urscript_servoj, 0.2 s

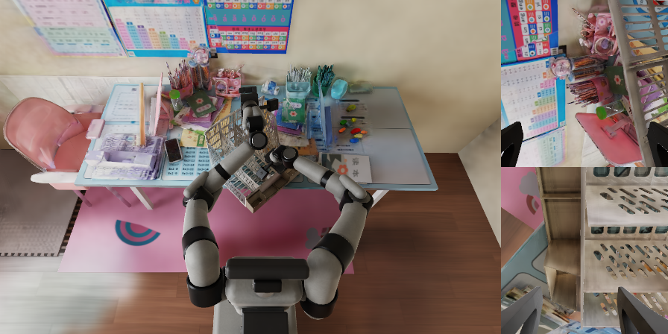R joints -66 31 -68 -87 -29 6 -78, 522 -92 146, 14 -14 -98, 73 68 1, 54. L joints -53 7 -38 -90 -73 55 -67, 681 52 403, 86 15 -48, -48 -7 -88, 90. Camera -115 42 1220, 51 -1 -86, 0 -100 1
servoj([-1.1503, 0.5343, -1.1888, -1.5144, -0.5059, 0.1120, -1.3535]) # right
rq_move(103) # right
servoj([-0.9226, 0.1301, -0.6551, -1.5744, -1.2814, 0.9549, -1.1775]) # left
rq_move(1) # left

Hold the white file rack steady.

servoj([-1.1329, 0.5228, -1.1989, -1.4935, -0.5182, 0.1117, -1.3287]) # right
rq_move(104) # right
servoj([-0.9248, 0.1177, -0.6385, -1.5498, -1.2744, 0.9381, -1.1624]) # left
